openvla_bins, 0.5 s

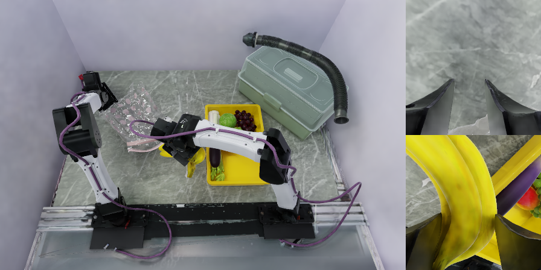R -38 61 899, -3 12 99, 63 -77 11, 65. L -420 -140 1108, -22 -17 96, 82 -56 9, 40. Camera 942, 1 -51 -86

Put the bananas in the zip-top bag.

128 127 128 129 127 128 74 128 128 128 128 128 128 116
